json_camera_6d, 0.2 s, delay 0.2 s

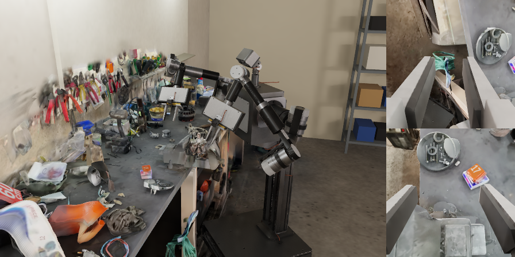R -120 -50 1692, -21 93 -31, -94 -10 32, 44. L 69 45 1389, -43 87 23, -81 -48 32, 18. Camera 805, 0 -94 -34
{"right": {"position": [-0.120, -0.050, 1.692], "rotation": [-0.268, -0.358, -0.895, -0.941, -0.104, 0.323], "gripper": 0.044}, "left": {"position": [0.069, 0.045, 1.389], "rotation": [-0.394, 0.047, -0.918, -0.813, -0.483, 0.325], "gripper": 0.018}}

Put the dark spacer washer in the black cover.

{"done": true}
